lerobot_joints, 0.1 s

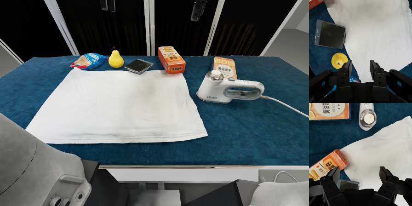R joints 5 -15 18 -140 10 127 77, 418 -58 266, 2 6 -100, -97 26 0, 73. L joints -2 2 1 -117 0 106 57, 495 245 273, -23 1 -97, -95 22 23, 35. Camera -23 12 331, 69 9 -72, 13 -99 0
{"right_j1.pos": 4.8, "right_j2.pos": -15.4, "right_j3.pos": 18.2, "right_j4.pos": -139.5, "right_j5.pos": 9.6, "right_j6.pos": 126.7, "right_j7.pos": 76.7, "right_grip.pos": 86, "left_j1.pos": -2.3, "left_j2.pos": 1.8, "left_j3.pos": 1.2, "left_j4.pos": -117.3, "left_j5.pos": 0.2, "left_j6.pos": 105.7, "left_j7.pos": 57.0, "left_grip.pos": 41}

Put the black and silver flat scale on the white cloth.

{"right_j1.pos": 4.9, "right_j2.pos": -10.6, "right_j3.pos": 19.9, "right_j4.pos": -137.6, "right_j5.pos": 9.0, "right_j6.pos": 130.0, "right_j7.pos": 80.1, "right_grip.pos": 86, "left_j1.pos": -2.4, "left_j2.pos": 7.4, "left_j3.pos": 1.0, "left_j4.pos": -112.8, "left_j5.pos": 0.7, "left_j6.pos": 104.9, "left_j7.pos": 58.0, "left_grip.pos": 40}
